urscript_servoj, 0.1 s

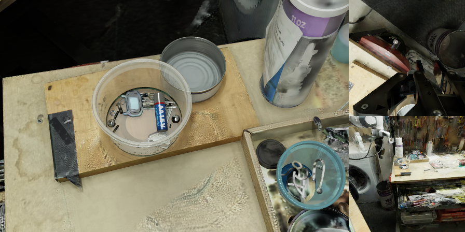R joints 3 -12 7 -130 4 115 10, 456 95 145, -9 2 -100, 4 100 1, 22. Camera 828 -185 562, -30 34 -89, 74 67 0
servoj([0.0502, -0.2046, 0.1281, -2.2673, 0.0720, 2.0030, 0.1684])
rq_move(192)

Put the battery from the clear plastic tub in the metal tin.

servoj([0.0138, -0.1377, 0.0933, -2.2094, 0.1167, 2.0535, 0.2321])
rq_move(193)
